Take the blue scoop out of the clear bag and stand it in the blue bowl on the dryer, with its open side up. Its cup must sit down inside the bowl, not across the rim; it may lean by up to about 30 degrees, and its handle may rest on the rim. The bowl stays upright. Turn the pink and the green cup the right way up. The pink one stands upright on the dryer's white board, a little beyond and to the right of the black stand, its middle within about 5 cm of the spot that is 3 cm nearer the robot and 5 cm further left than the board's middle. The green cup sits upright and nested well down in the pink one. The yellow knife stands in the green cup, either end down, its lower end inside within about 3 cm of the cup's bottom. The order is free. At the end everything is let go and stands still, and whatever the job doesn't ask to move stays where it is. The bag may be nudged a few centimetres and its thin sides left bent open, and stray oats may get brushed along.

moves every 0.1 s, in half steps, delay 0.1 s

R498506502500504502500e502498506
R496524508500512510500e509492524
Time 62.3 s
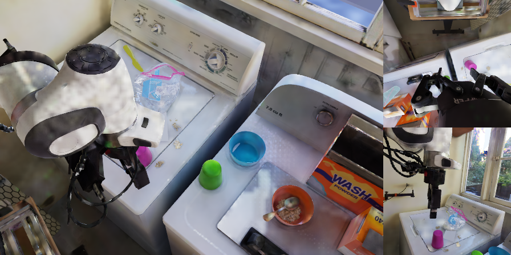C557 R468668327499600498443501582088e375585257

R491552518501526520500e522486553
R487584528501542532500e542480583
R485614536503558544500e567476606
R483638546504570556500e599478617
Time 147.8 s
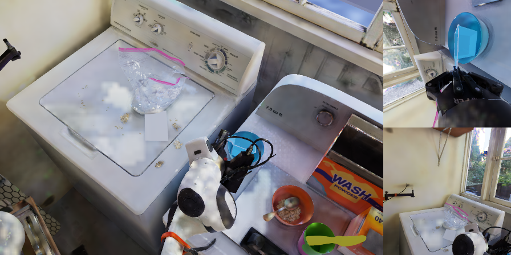C557 R530721384531548582469587461005e470658241

R508496510506500502494
R502496512
R498498508
R498498506
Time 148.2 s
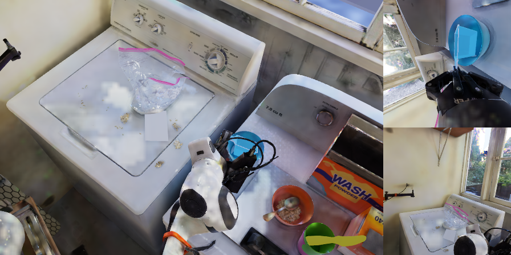C557 R531721386530546583468587463005e471659242

hold
hold
R500500496
R500500496
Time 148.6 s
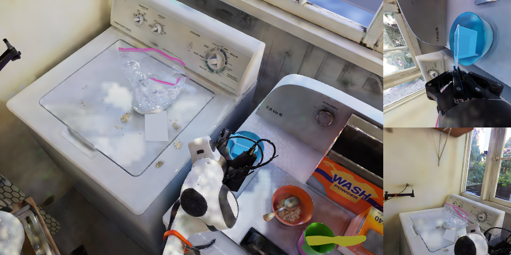C557 R531720386530545584468588464005e471660242

R498502496
R498502496
R498502496
R498502496
R498502496
R498502496500500500519
R498502496500500500518
R498500496500500500517
R498500496500500500509
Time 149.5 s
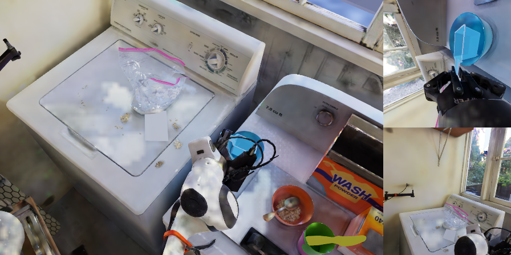C557 R531720386530545584468588464023e471660242

hold
hold
hold
R496500500
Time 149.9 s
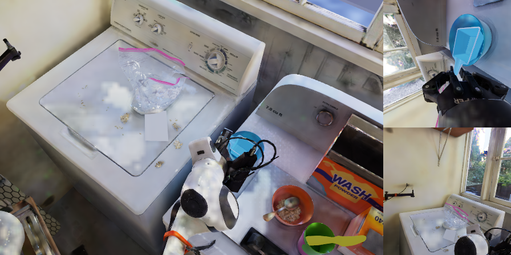C557 R531720386530545584468588464024e471660242

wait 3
R486496486
R475494469
R465490457
R461484449
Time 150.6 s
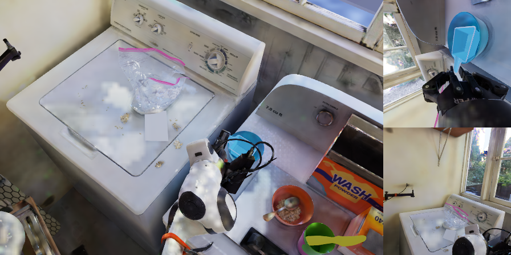C557 R528721383529546584468588464024e469660238

R467450455498502498530
R473418465498502498530
R481388475496502498540
R485370482494502498540
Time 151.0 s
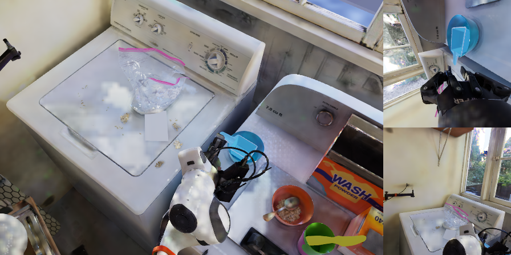C557 R524713377529543586468589467044e465655231

R490402488492502498540
R494440492490502498535e485392518
R498474494490502500526e491426518
R502486496494500500517
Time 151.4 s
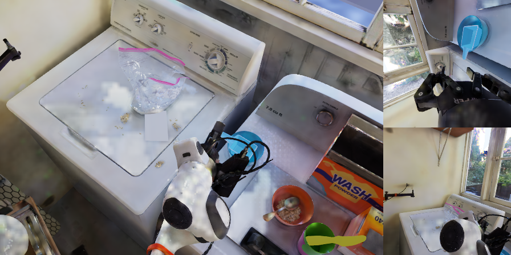C557 R522701375530544585468588465079e463644230

R504490498496500500508
R506492500
R506494502
R504496504
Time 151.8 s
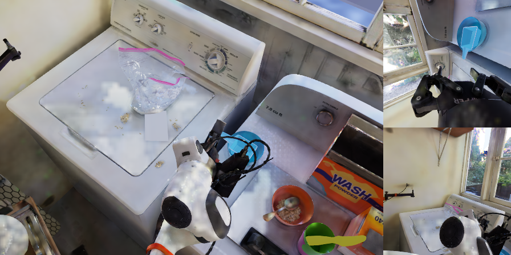C557 R522701375530545584468588464088e462640231

R504496504
R504498504
R504500502
R506500500
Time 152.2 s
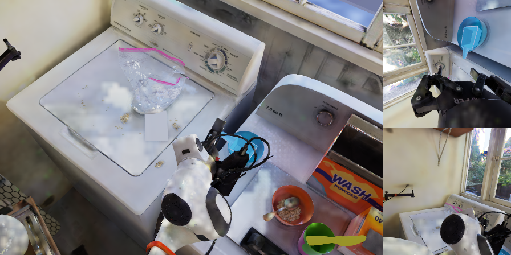C557 R522700375530546584468587463088e462638232

R506500500
R504500500
hold
hold
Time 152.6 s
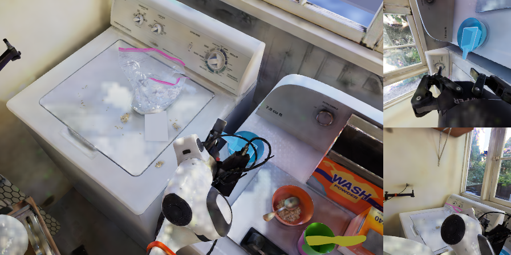C557 R523700375530546583468587463088e462638232

hold
hold
hold
hold
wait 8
